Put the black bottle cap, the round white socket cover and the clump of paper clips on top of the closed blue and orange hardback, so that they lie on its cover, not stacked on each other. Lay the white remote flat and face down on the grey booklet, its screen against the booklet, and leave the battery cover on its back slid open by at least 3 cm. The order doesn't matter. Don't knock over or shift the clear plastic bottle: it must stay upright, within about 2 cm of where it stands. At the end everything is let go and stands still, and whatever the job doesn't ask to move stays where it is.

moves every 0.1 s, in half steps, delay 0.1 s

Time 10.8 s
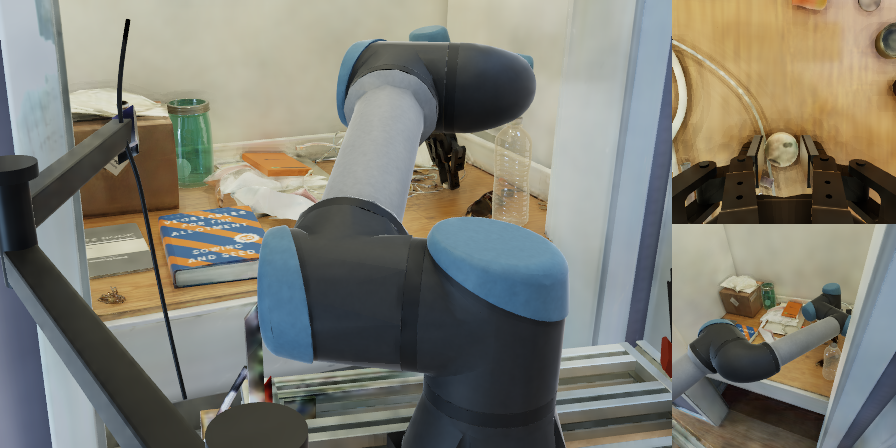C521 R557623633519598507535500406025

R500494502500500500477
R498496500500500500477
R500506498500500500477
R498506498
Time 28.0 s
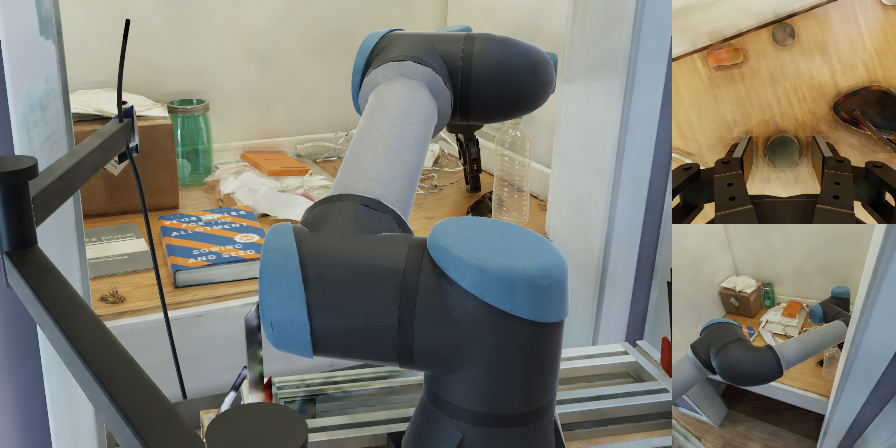C521 R568623627519598501502501400042

R500502500498500500460
R500502498498500500472
R500502498500500500477
R500502498500500500477
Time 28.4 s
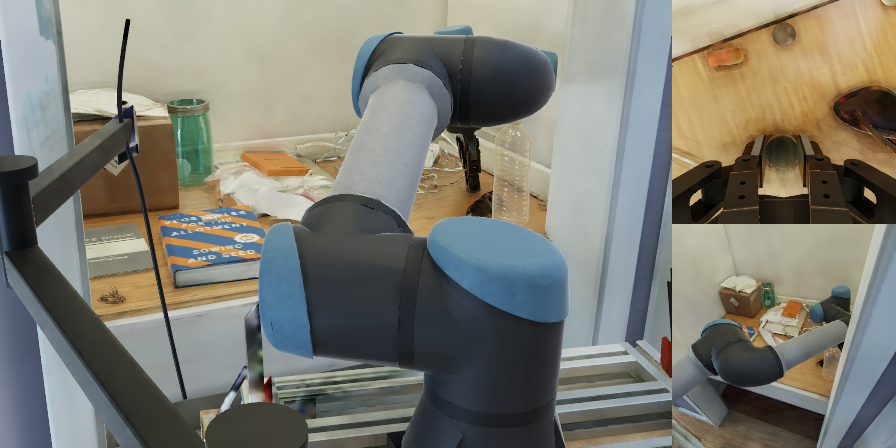C521 R568623627519598501502500400023

R500502498500500500477
hold
hold
hold
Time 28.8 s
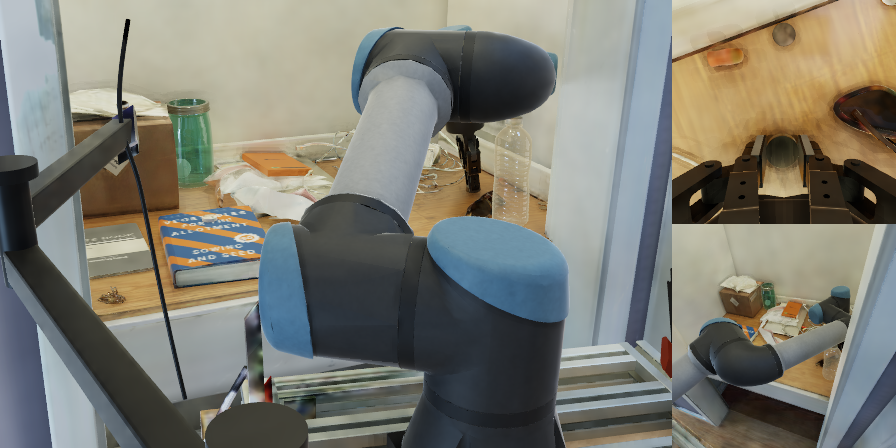C521 R568623627519598501502501400023

hold
R479482488
R457462479
R421448457
R399442445
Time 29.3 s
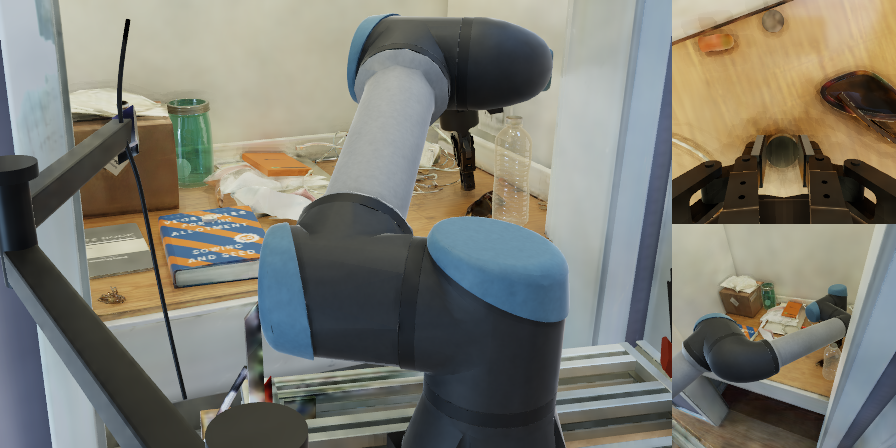C521 R561620623518598500502500400023

R380444433502494500490
R378448433502488500490
R377454429502484500490
R377458427502484498490
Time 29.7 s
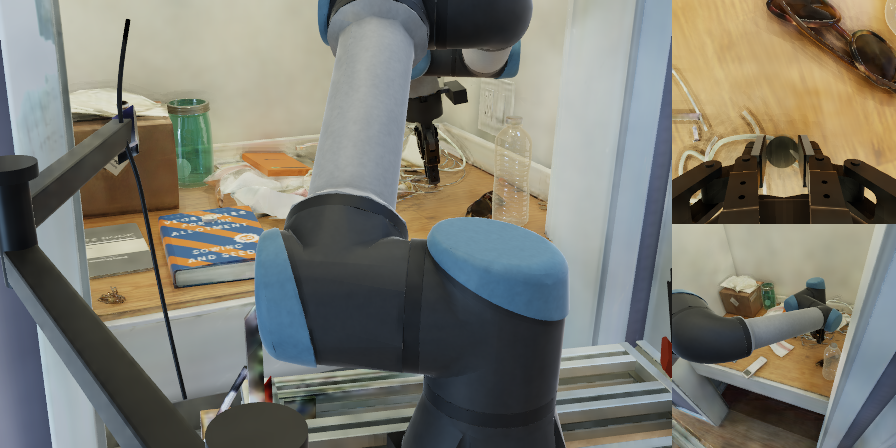C521 R540613610518598500507499400023

R377462427502482498490
R375464427502482500490
R375468427502480500490
R375470425502480500490
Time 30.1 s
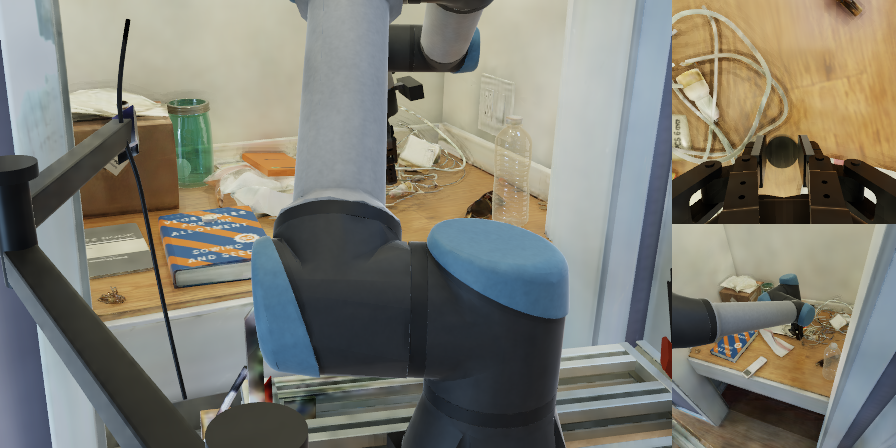C521 R518609596518598502518499402023

R375474425502480500490
R375474425504480500490
R375478425504480500490
R375480423502480500490
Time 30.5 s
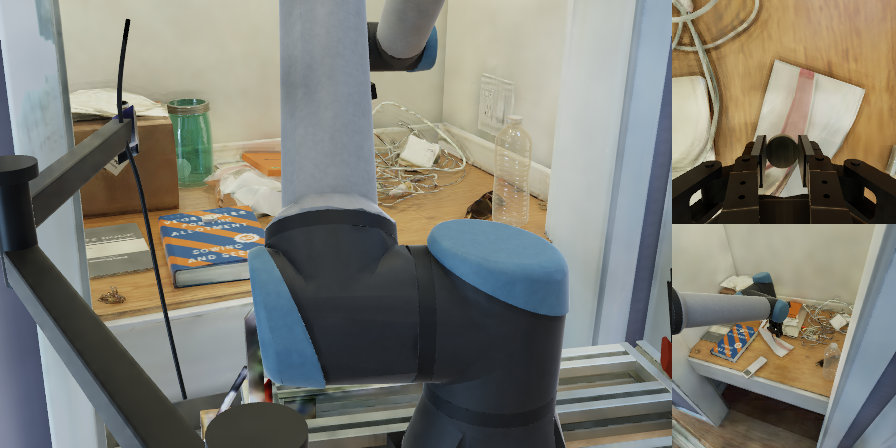C521 R495607581518598505531499405023

R375484423502480502490
R375486423502480502490
R374490421502480500490
R374494421502480500490
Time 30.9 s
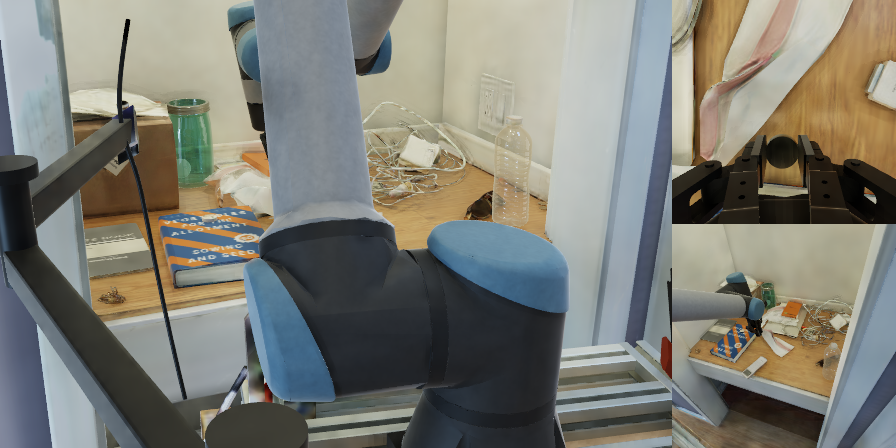C521 R476606568517598507541499409023

R379502425502482500490
R383506429502484502490
R411516446502492500490
R437520463
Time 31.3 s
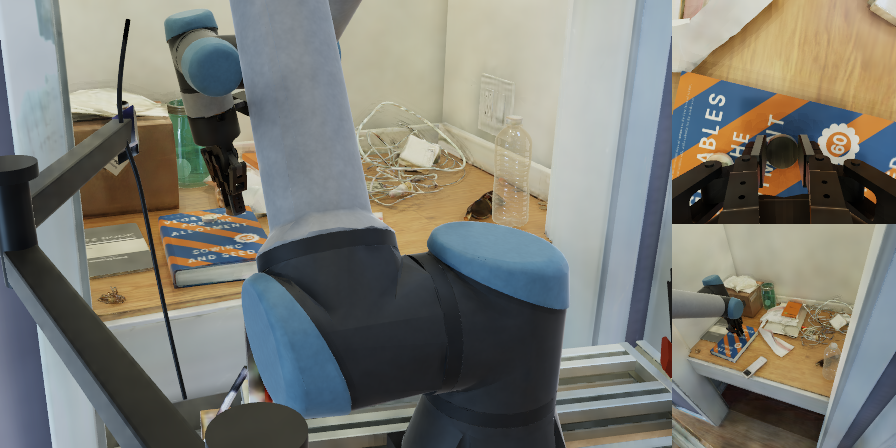C521 R453609553516598509551499414023

R470524485
R485524494
R496518500
R496514500
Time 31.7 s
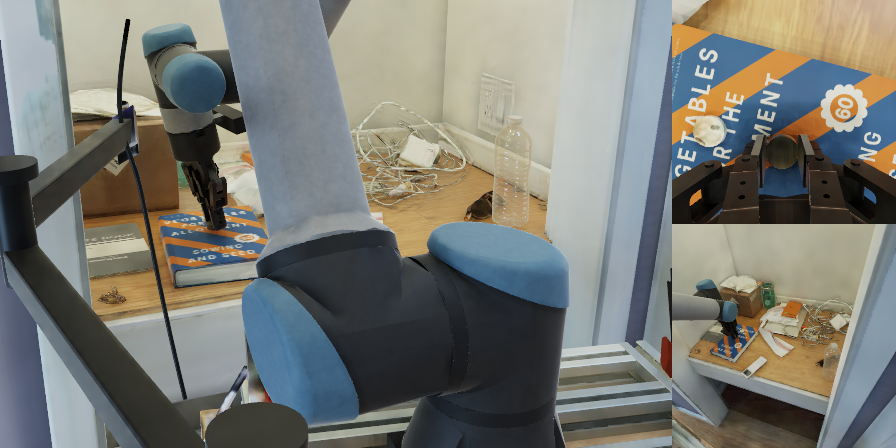C521 R450614551516598510551500414023

R496506500500498500520
R496504500500498500520
R496500500500500500520
R496500500500500500513
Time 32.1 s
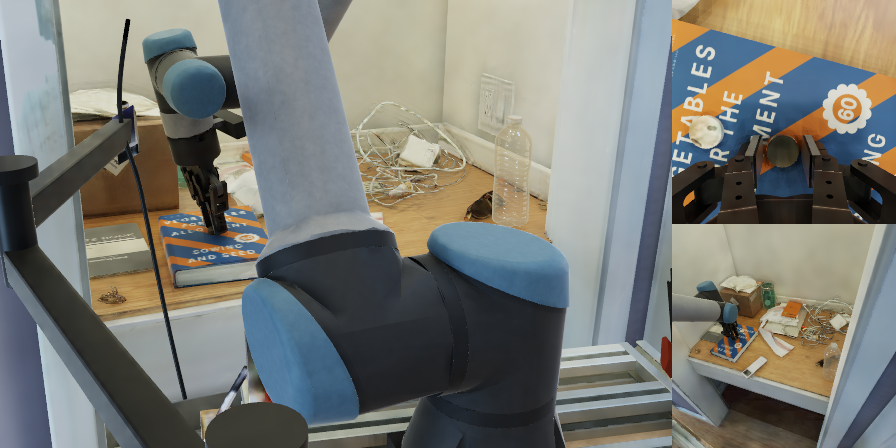C521 R449615551516598510551500414035

R496498500
R496498500
hold
hold
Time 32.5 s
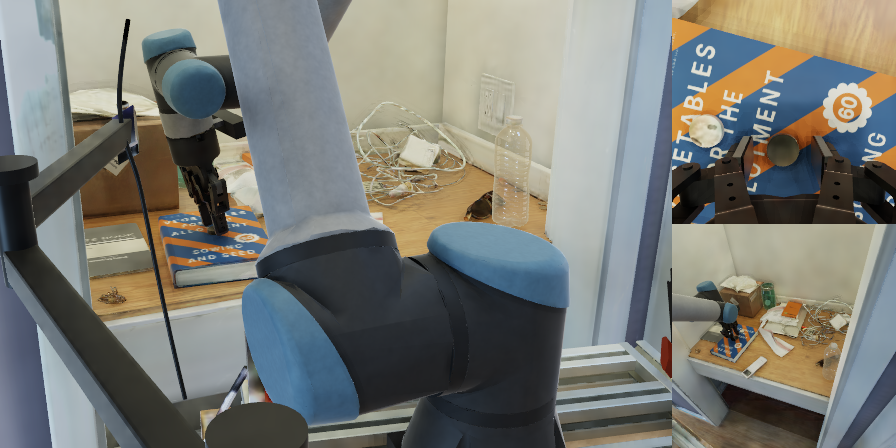C521 R449615551516598509551500414043

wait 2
R493476493500500502500
R486452483498500504500
R462434450490498517506
R445436424483496530506
R430452399478496537506
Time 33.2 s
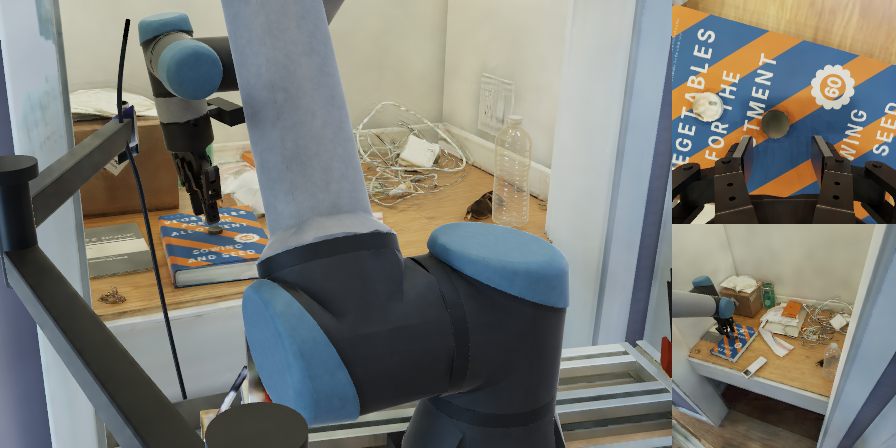C521 R443606543507600504552499415048

R429470391480496536500
R429490387481496530500
R429498387485496528500
R432512395492498515500
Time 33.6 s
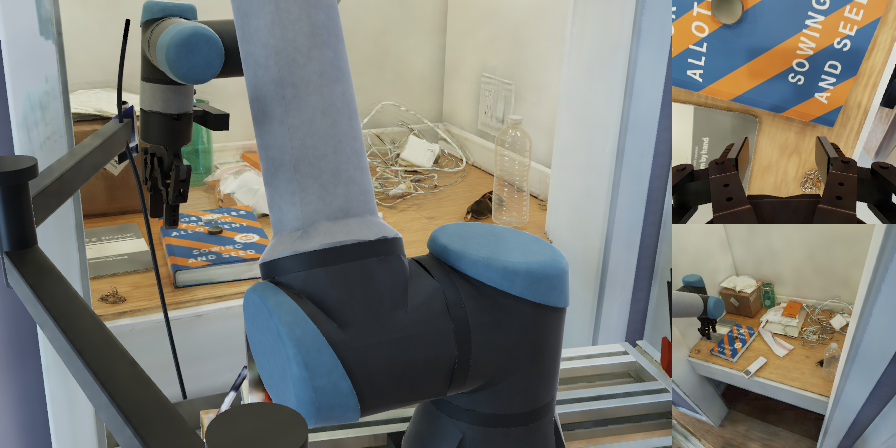C521 R432604526489599492554499416049

R437518400499500506500
R452522427
R466518445
R483508476
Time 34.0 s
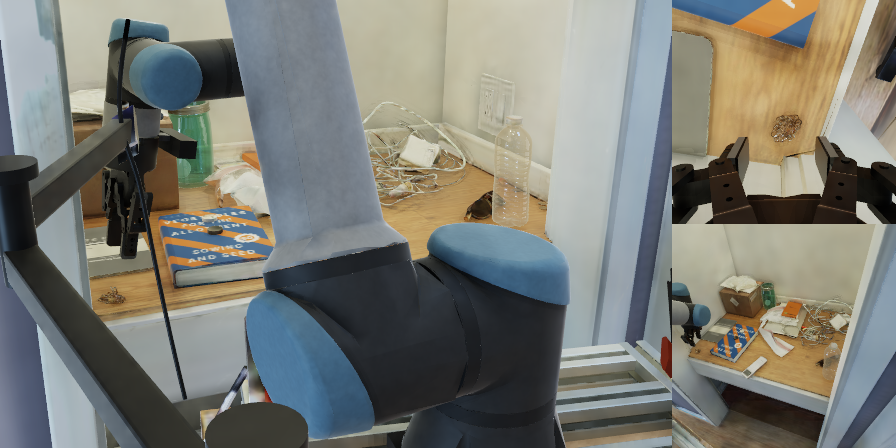C521 R421608509485598490554500416049

R495502489
hold
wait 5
R498518500500500502500
R494538499498500502500
